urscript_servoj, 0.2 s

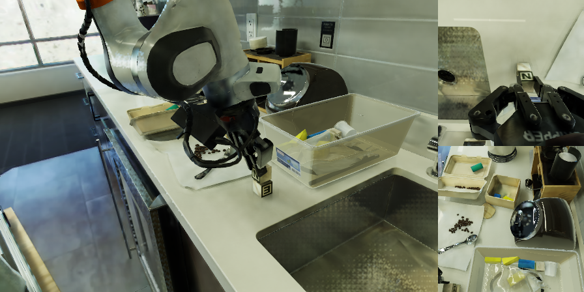R joints -11 11 -5 -152 -12 181 11, 480 -123 69, 29 -9 -95, 27 96 -1, 29. Camera 79 -440 377, 61 65 -45, 70 -71 -6
servoj([-0.1928, 0.1861, -0.0953, -2.6543, -0.2102, 3.1670, 0.1908])
rq_move(172)

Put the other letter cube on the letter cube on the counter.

servoj([-0.2088, 0.1981, -0.0781, -2.6467, -0.1960, 3.1732, 0.1751])
rq_move(254)
